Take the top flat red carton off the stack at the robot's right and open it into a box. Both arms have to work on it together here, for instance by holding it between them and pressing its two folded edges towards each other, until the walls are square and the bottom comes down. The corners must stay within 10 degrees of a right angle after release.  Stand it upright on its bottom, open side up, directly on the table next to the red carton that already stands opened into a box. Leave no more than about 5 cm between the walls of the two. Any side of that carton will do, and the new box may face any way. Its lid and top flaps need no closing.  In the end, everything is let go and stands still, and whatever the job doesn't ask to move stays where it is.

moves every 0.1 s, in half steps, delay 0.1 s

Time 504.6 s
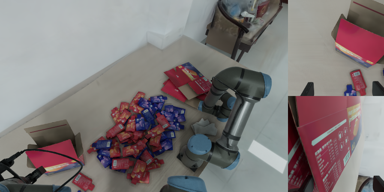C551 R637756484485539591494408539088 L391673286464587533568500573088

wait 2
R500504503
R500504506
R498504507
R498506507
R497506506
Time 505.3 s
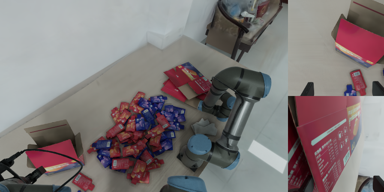C551 R637756485485539591494408539088 L391673286464587533568500573088

R498506504
R500500500
hold
R502500487
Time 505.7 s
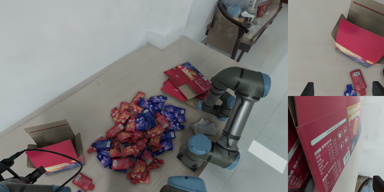C551 R637756486485539591494408539087 L391673286464587533568500573088

R502500487
R502500490
hold
hold
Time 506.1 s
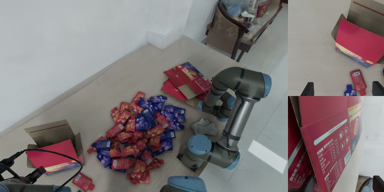C551 R637756485485539591494408539087 L391673286464587533568500573088

R502496490
R503494480
R505490473
R505486473
R503476483499500499500
R502468493494500497500
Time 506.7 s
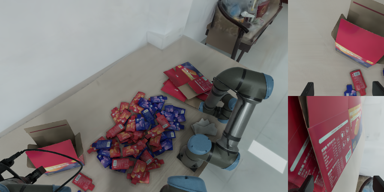C551 R637755480485540590494408540087 L391673286464587533568500573088

R501462501492500497500
R501464501490500498500
R501464501490500498500
R500464503490500498500
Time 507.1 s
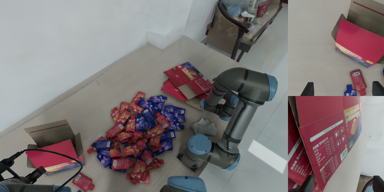C551 R638750480485545588493411545087 L391673286464587533568500573088

R499474501494500497500
R499474501494500497500
R500472500493500498500
R501462501490500498500
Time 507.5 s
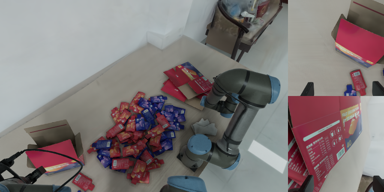C551 R637745480486550585492413550087 L391673286464587533568500573088

R501462501490500498500
R500462503492500497500
R500462503492500497500
R500474503
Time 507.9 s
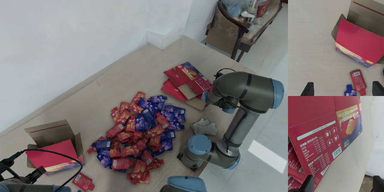C551 R637739480487556582491417555087 L391673286464587533568500573088

R501484501
R500496500
R500496500
R500496500
R500496500
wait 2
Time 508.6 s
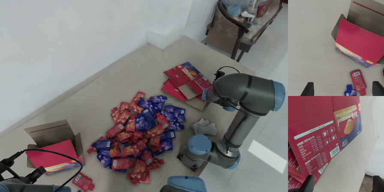C551 R637737480487557581491418557087 L391673286464587533568500573088

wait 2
R500500506499498499500
R498504518497494494500
R494508538496488490500
R488514558495482483500
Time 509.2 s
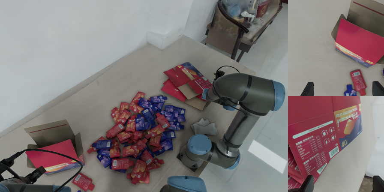C551 R637737482486558580487419557087 L391673286464587533568500573088

R483516576494476476500
R476520591491470470500
R468524604490464466500
R458526610488458464500
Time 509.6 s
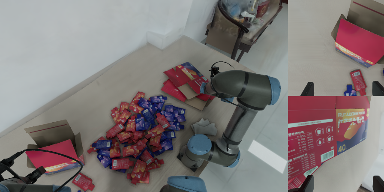C551 R634740496484564575466425557087 L391673286464587533568500573088

R448526617489454461500
R439526620489450459500
R428528619489446456500
R420528616490442457500
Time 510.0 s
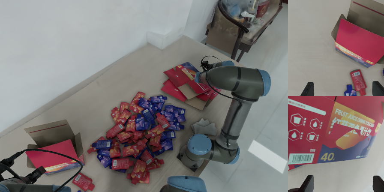C551 R624744518480574565433442546087 L391673286464587533568500573088

R410526612490440457500
R406526604490438460500
R401524596490438460500
R399522586490438463500
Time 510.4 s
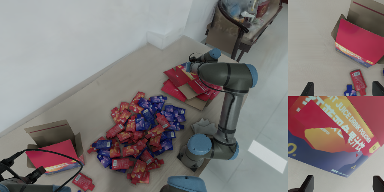C551 R608749538479583552408465518087 L391673286464587533568500573088

R398520576491440464500
R403518563491442467500
R409516552494446470500
R416514542495452474500
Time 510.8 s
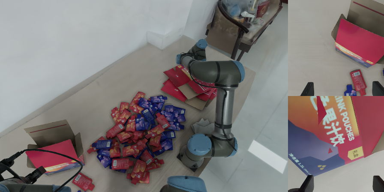C551 R589752551481590539403487482087 L391673286464587533568500573088

R428512534495458480500
R440510526495466483500
R456508517496474487500
R473506509497484491500
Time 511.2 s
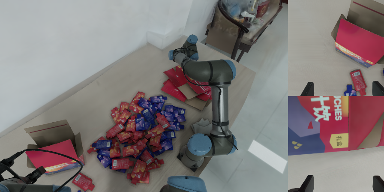C551 R577753557483593532409498458087 L391673286464587533568500573088

R490504504497494497500
R497504503
hold
hold
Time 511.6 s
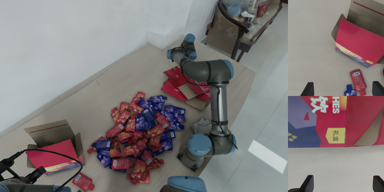C551 R574753558484594530411500454087 L391673286464587533568500573088

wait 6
R507508502499500499500
R515518505494500497500
R522524506493500496500
R522524506492500497500
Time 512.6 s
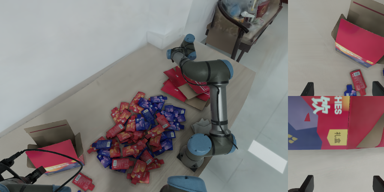C551 R576756559485595528411500454087 L391673286464587533568500573088

R521524505493500496500
R522524506492500497500
R522524506492500494500
R522522506492500497500
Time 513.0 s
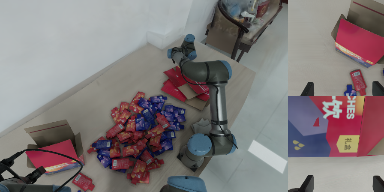C551 R579760560488597523411500454087 L391673286464587533568500573088

R521522505493500496500
R523524504492500497500
R523526504493500496500
R521522505493500496500
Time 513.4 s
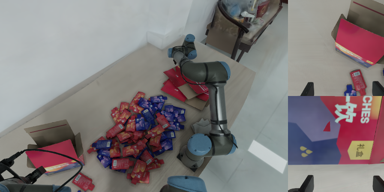C551 R583764561490598518411500454087 L391673286464587533568500573088

R517514495
R515506486
R513504479
R512498483
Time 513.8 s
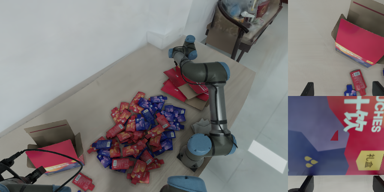C551 R586768559492598516411500454087 L391673286464587533568500573088

R509498483
R508496485
R506496486
R506496489
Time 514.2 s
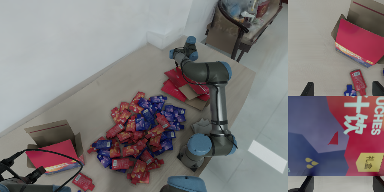C551 R587768557492598516411500454087 L391673286464587533568500573088

R506496489
R506496489
R505496490
R503496492
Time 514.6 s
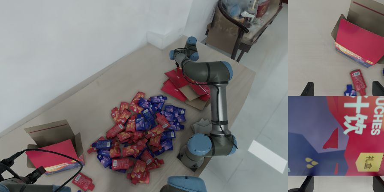C551 R588768555492598516411500454087 L391673286464587533568500573088

R503496494
R504496493
R504496493
R504496493
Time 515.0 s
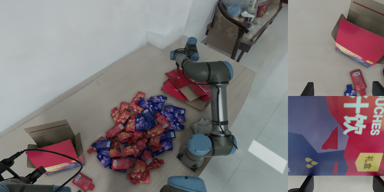C551 R588768553492598516411500454087 L391673286464587533568500573088

R503496494
R503496494
R503496494
R503496494
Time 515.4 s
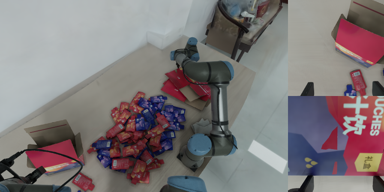C551 R589768552492598516411500454087 L391673286464587533568500573088

R503496494
R503496494
R503496494
R503496494
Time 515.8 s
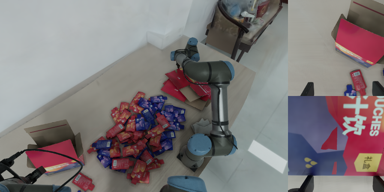C551 R589768551492598516411500454087 L391673286464587533568500573088

R503496494
R503496497
R501496499
R503496500
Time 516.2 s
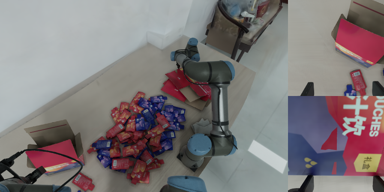C551 R590768551492598516411500454087 L391673286464587533568500573088

R501496499
R501496499
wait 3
R502502496
R505504490
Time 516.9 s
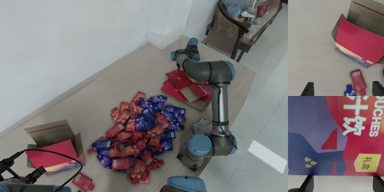C551 R590767550492598516411500454087 L391673286464587533568500573088

R508504479
R511502473
R508500476
R509500478
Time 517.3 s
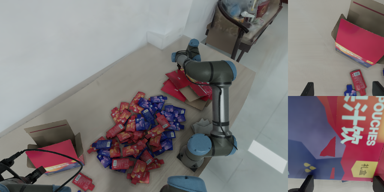C551 R591768547492598516411500454087 L391673286464587533568500573088

R509500475
R509500475
R508500476
R509500475
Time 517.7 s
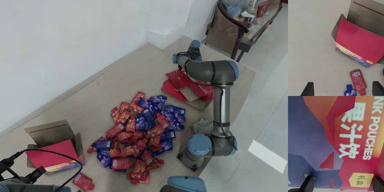C551 R593768543492598516411500454087 L391673286464587533568500573088

R509500475
R505500487
hold
R497490508
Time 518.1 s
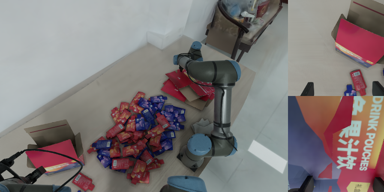C551 R594768539492598516411500454087 L391673286464587533568500573088

R494482514
R495484513
R496486504
R497480500
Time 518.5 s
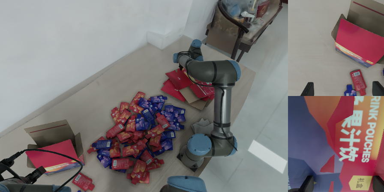C551 R593765541492598516411500454087 L391673286464587533568500573088

R499470501
R498466504
R499466501
R499474501
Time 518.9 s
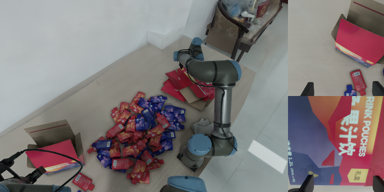C551 R593760541492598516411500454087 L391673286464587533568500573088

R499474501
R499472501
R499464501
R499466501
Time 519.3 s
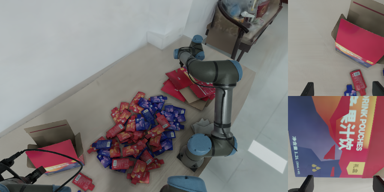C551 R593755541492598516411500454087 L391673286464587533568500573088

R499466501
R500472500
R500484500
R499496501
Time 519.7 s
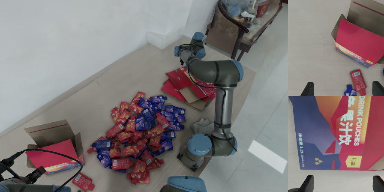C551 R593749541492598516411500454087 L391673286464587533568500573088

hold
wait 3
R498506510494502497500
R497510520490502495500
R495514530487504495500
